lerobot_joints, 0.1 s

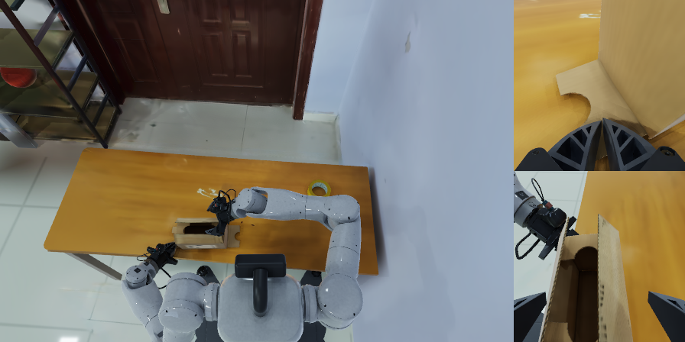R joints -10 -73 -10 -93 69 29 14, 350 208 214, -1 74 -67, 100 2 0, 89. L joints 115 -77 -128 -88 5 3 -61, 313 395 14, 75 -33 -58, -41 -91 0, 11. Camera -130 -1 1424, 51 1 -86, 1 -100 -1
{"right_j1.pos": -10.5, "right_j2.pos": -72.7, "right_j3.pos": -10.1, "right_j4.pos": -92.9, "right_j5.pos": 69.2, "right_j6.pos": 29.1, "right_j7.pos": 14.4, "right_grip.pos": 100, "left_j1.pos": 114.7, "left_j2.pos": -76.7, "left_j3.pos": -128.4, "left_j4.pos": -87.8, "left_j5.pos": 4.7, "left_j6.pos": 3.2, "left_j7.pos": -60.6, "left_grip.pos": 13}

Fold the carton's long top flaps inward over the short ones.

{"right_j1.pos": -10.5, "right_j2.pos": -72.7, "right_j3.pos": -10.1, "right_j4.pos": -92.9, "right_j5.pos": 69.2, "right_j6.pos": 29.1, "right_j7.pos": 14.4, "right_grip.pos": 100, "left_j1.pos": 114.6, "left_j2.pos": -76.7, "left_j3.pos": -128.4, "left_j4.pos": -87.6, "left_j5.pos": 4.7, "left_j6.pos": 3.0, "left_j7.pos": -60.6, "left_grip.pos": 12}
